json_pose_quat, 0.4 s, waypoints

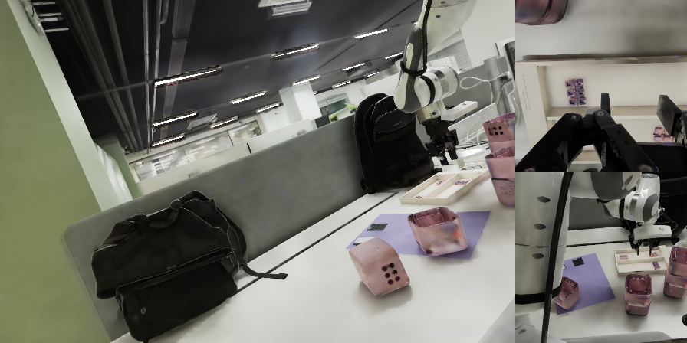R 571 -297 125, -2 -4 -100, -3 100 -4, 46. Camera -83 600 399, 95 -30 -7, -31 -88 -36
{"arm": {"position": [0.571, -0.297, 0.125], "rotation": [0.012, 0.017, -1.000, 0.022], "gripper": 0.046}}

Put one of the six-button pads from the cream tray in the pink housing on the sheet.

{"arm": {"position": [0.599, -0.352, 0.110], "rotation": [0.000, 0.071, -0.997, 0.002]}}
